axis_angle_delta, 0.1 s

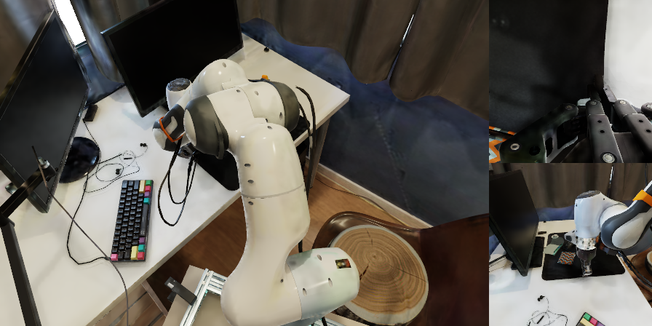R 462 -445 21, 0 0 -100, 39 92 0, 9. Camera 0 207 1044, 22 -55 -81, -93 -36 -1

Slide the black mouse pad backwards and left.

position: -0.1 -0.2 -0.3; rotation: 0.28 0.29 0.91 0.3; gripper: 0.0
